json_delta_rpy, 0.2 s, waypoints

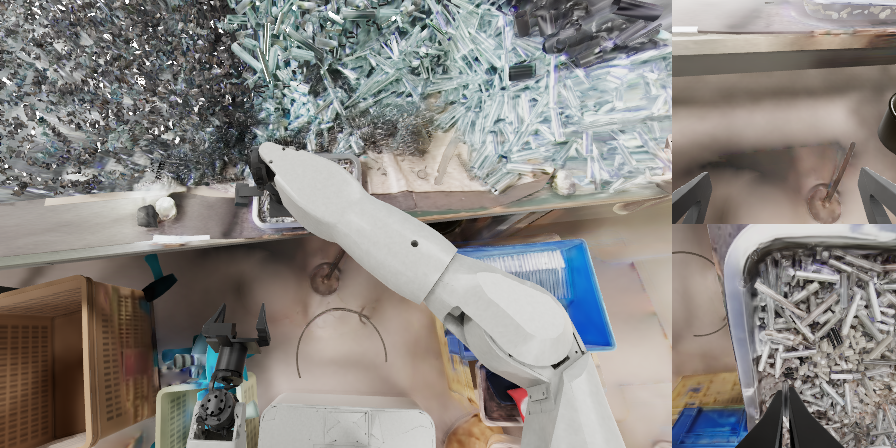R 657 136 633, 0 0 -100, 100 8 0, 4. L 435 244 555, 92 0 -40, 2 -100 3, 89. Camera 398 8 1378, 28 4 -96, 4 -100 -3

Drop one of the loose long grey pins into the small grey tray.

{"right": {"position": {"x": -5.1, "y": -7.8, "z": 1.8}, "rotation": {"roll": -0.1, "pitch": 0.0, "yaw": -0.6}, "grip": 0.00}, "left": {"position": {"x": 1.0, "y": -1.6, "z": 1.0}}}
